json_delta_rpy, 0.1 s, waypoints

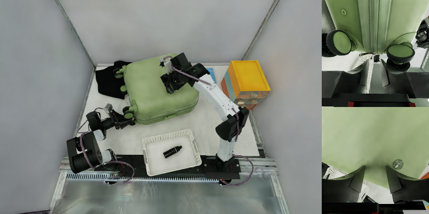R 360 -30 257, 45 43 -79, 69 -72 0, 57. L 227 210 129, 53 -84 -10, 6 -8 100, 30. Camera -161 2 956, 49 3 -87, 1 -100 -3

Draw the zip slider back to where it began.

{"right": {"position": {"x": 3.0, "y": -3.8, "z": 4.5}, "rotation": {"roll": 1.2, "pitch": -1.1, "yaw": -1.8}, "grip": 0.68}, "left": {"position": {"x": 0.8, "y": 0.0, "z": -1.4}, "rotation": {"roll": 0.4, "pitch": 0.7, "yaw": 1.2}, "grip": 0.38}}
